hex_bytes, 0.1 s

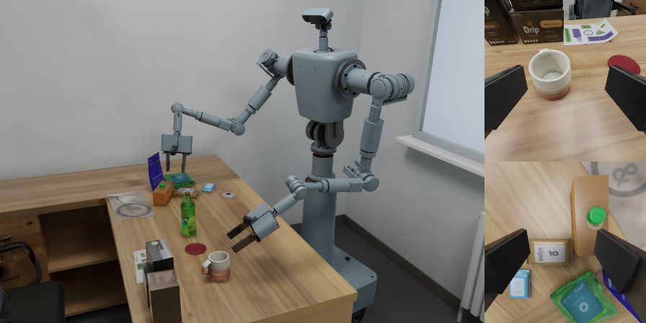R -336 774 2001, -6 97 -25, -98 -1 22, 73. L -32 816 1376, -81 56 -17, -21 0 98, 88. Base. Camera 934, 0 34 94, 100 0 0

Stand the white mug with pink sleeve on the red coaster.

8008008008008008002967DB7E17EC8127F37ED008800800803
